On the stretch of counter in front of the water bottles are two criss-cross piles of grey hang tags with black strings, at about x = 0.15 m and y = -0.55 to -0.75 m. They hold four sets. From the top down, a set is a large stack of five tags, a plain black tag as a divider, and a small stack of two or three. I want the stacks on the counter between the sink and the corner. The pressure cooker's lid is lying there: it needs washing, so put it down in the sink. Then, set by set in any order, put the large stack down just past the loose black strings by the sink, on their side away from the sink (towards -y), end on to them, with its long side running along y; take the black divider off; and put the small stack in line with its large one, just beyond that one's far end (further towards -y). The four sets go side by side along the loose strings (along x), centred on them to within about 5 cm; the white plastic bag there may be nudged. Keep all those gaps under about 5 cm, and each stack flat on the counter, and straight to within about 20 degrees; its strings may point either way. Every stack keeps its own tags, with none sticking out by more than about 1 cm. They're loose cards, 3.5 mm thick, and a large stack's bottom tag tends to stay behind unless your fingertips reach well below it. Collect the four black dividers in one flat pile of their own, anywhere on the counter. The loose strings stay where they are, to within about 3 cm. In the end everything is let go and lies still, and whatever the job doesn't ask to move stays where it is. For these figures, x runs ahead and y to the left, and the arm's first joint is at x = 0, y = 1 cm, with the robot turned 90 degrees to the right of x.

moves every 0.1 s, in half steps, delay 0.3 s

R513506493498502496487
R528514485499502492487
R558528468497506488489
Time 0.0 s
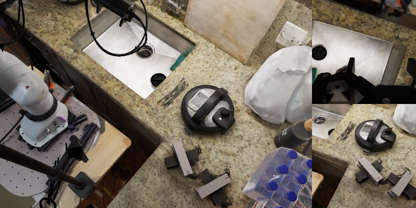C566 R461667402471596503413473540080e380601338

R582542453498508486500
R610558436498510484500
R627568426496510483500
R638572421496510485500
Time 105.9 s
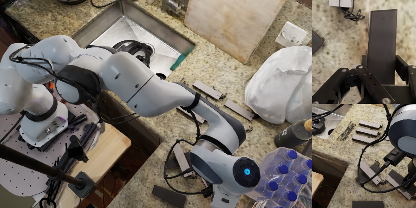C566 R555738271500600498591501542044e457648338

hold
hold
hold
hold
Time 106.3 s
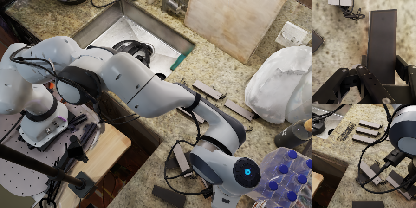C566 R555738271500600498590501543044e457649338

hold
R482500498502490500490
R464500496502478500490
R425502490502454500490
R389500486502436498490
R353494486504418496490
R329490495504406496490
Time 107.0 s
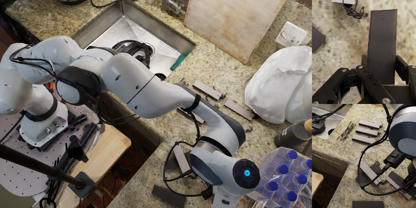C566 R554739270499600498588502547044e457648337

R328496509506412497490
R337504522506424497490
R378528533507448495490
R413550537505468494490
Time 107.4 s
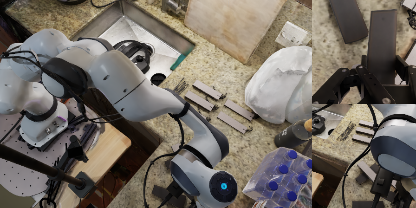C566 R536740261498600497564503577044e451638338

R452552535503482494490
R475548529501488494490
R489528523501492492490
R494514513499494492490
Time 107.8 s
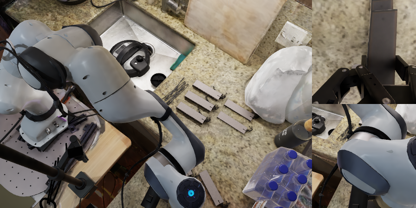C566 R518744261497600500545501589044e444628339

R497504510499494492490
R497502508501494492490
R497500510501496492490
R497500510501496492490
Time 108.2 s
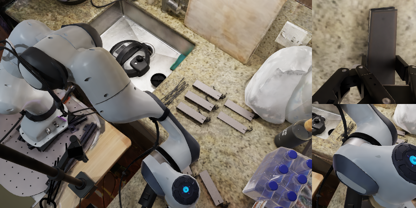C566 R517748263497600500543502590044e444628339

R497500512501496492490
R497498512503498494490
R497498512
R499496506
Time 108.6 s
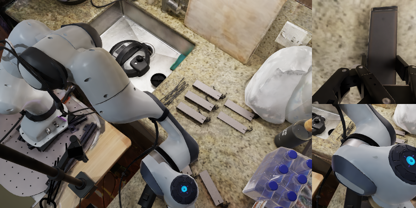C566 R517749263498600499541502591044e444628339

hold
hold
R502500496
R502502496
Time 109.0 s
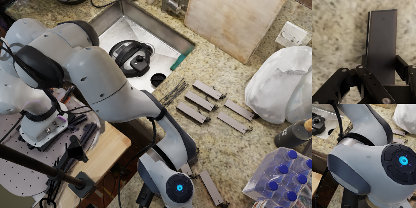C566 R516748265501600500540500591044e443626339

R502502498
R502502498
R502502498
R502502498
R502502496
R502502496
R502502496500500500520
R502502496500500500520
R502502496500500500520
R502502498500500502514
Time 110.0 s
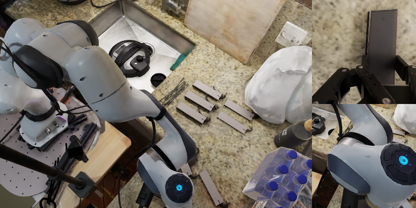C566 R516748265501600500541499591044e442626339

R502488498500500502506
R502472498
R508448501
R508426503
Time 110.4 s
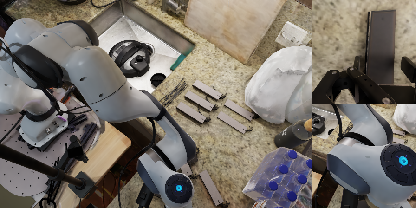C566 R516748264501600500541499591064e442626339

R531430513500512504500
R550440522500524504500
R581468531499548506516
R607492536499568508516
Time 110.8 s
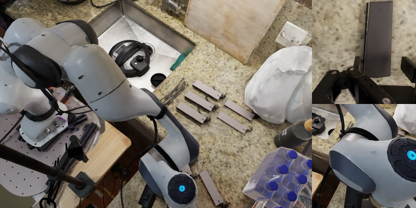C566 R519744264503600500540499592064e442626339

R621512532499578510513
R628524526499582510505
R613528519499572510500
R597524511497564510500
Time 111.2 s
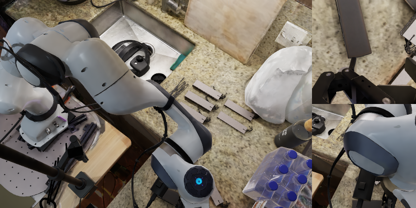C566 R532736269505600501561496579077e444628340

R572516504497548510500
R552508500497538508500
R531502495497524506500
R513500493499514506500
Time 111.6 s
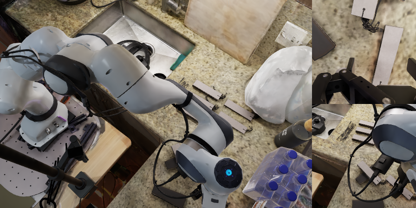C566 R548739273504600501583496556080e453639341

R503498494499510506500
R496496498499508506500
R494496499499506506500
R494496501499506506500
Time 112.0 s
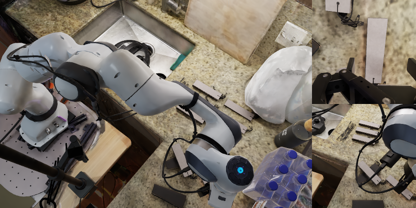C566 R555741274503600500589497545080e456646339

R496498502499504506500
hold
hold
hold
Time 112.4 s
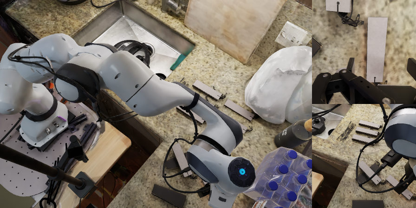C566 R554740273502600500590499543080e457647339

hold
hold
hold
hold
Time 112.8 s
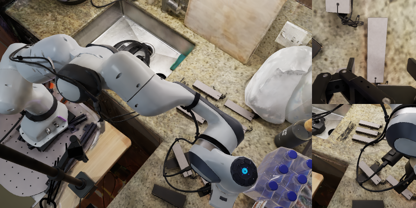C566 R554741273500600500591500542080e457648339

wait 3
R498512500
R498524500
R498546500
R498562500
R500562498
R504554496498498496500
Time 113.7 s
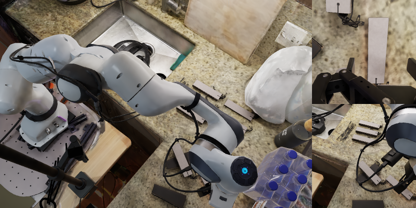C566 R554742273499600499591501542080e458649339

R506534497499498494500
R508518499501498492500
R508508501501498492500
R508504501501496492500
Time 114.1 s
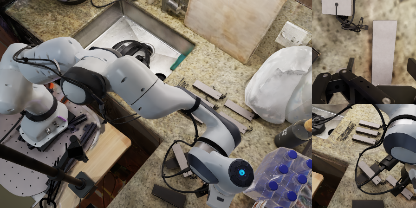C566 R553749273497600499591503542080e459652339

R506504501501496494500
R506504501503496494500
R502504502503498494460
R500502502502498496460
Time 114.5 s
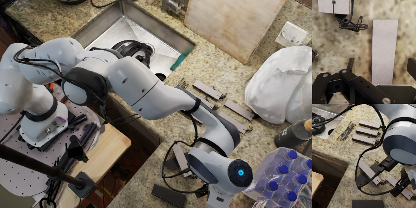C566 R553751273498600498591503542080e459653339

R498498502502500498460
R498494504502500498460
R496494504502500500460
R496498502502500500460
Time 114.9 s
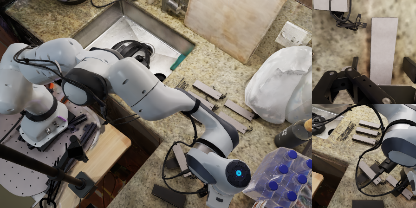C566 R554752273500600499590501543065e459653339

R498502502500500502460
R500504502500500502465
R500488502500500502466
R500474502500500502467
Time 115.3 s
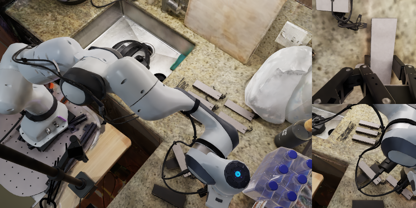C566 R554751273501600500590499543035e459651339

R500448502500500502467
R498426502
R496422500
R492430497
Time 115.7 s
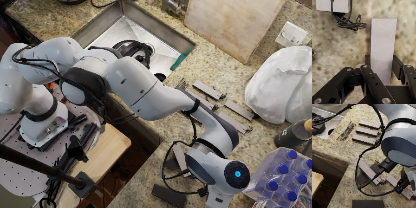C566 R554750273501600500590499543034e458651339

R489452493495500506490
R489474491495500508490
R487488490495500508490
R487494490495500508490
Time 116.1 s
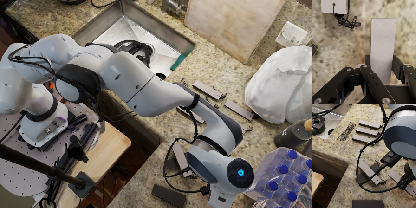C566 R555741274503600502590496543034e457647339

R487494490495500508490
R489492491495500508490
R491492491495500508490
R497492494496502504490
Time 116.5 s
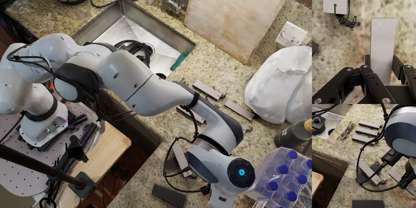C566 R555739274503600502590496543034e456646339

R502494498
R504498500
R504500500
hold
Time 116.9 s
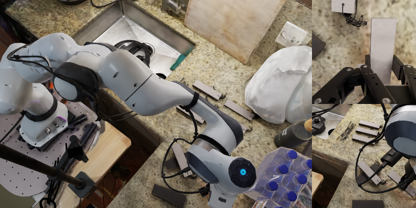C566 R553738273501600500590499543034e456646339

hold
hold
hold
hold
